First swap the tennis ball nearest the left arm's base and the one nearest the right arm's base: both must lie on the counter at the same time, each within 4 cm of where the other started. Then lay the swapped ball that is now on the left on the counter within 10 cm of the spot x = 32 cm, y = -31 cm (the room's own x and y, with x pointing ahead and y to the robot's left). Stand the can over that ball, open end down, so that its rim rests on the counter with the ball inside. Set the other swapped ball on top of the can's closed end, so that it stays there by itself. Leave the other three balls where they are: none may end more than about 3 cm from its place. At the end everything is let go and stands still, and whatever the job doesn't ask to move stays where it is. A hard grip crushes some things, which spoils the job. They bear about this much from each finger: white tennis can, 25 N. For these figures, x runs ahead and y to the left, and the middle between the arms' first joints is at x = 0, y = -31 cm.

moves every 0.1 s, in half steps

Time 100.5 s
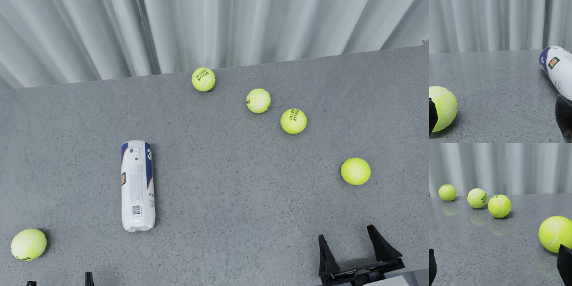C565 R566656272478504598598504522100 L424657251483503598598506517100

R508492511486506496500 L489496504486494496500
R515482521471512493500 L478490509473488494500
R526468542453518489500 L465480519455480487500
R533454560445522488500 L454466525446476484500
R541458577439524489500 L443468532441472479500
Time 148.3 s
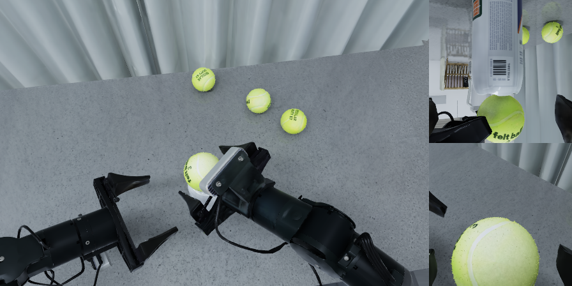C565 R494620291434551555564500577099 L476629279579541545451499587099

R528464476
R533460473
R539454468
R544450462
R537460467
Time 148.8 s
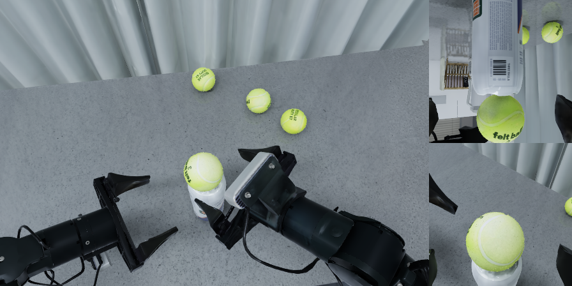C565 R502609285433550555564500577099 L476629279579541545451499587099

R531470472
R514488486
R503502494
R496508501
R495508503
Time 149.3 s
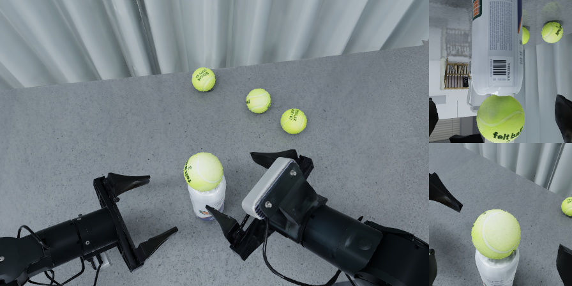C565 R505606282433549555564500577099 L476629279579541545451499587099

R495508503
R495508503
R493508503
R494506501
R496506501
R495506503
R495506503
R498504502
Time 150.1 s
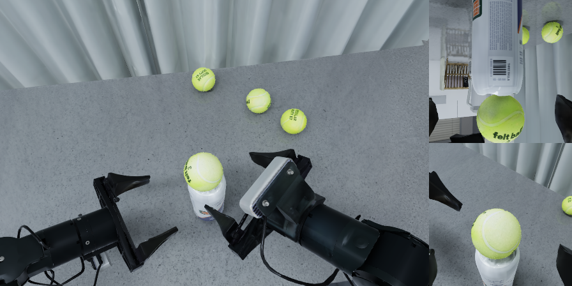C565 R505606282433550555564500577099 L476629279579541545451499587099

hold
hold
hold
hold
hold
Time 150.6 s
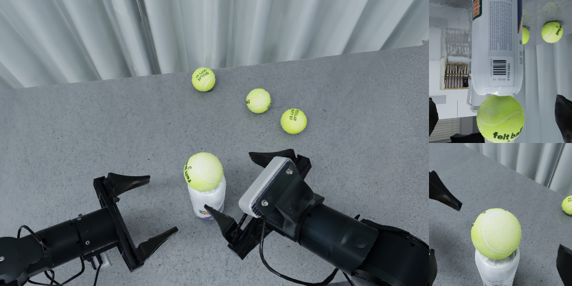C565 R504606282433550555564500577099 L476629279579541545451499587099

hold
hold
hold
hold
hold
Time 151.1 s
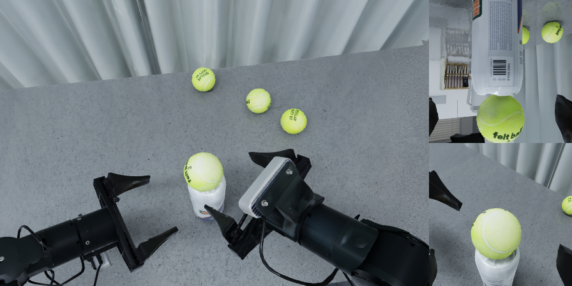C565 R504606282433550555564500577099 L476629279579541545451499587099

hold
hold
hold
hold
hold
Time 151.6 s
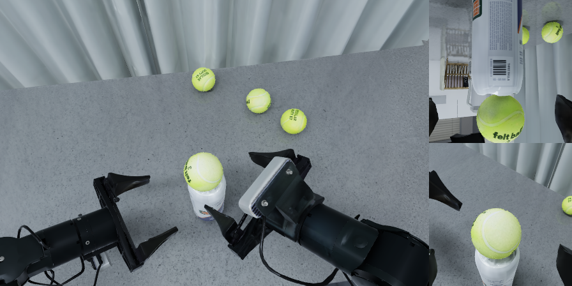C565 R504606282433550555564500577099 L476629279579541545451499587099

done
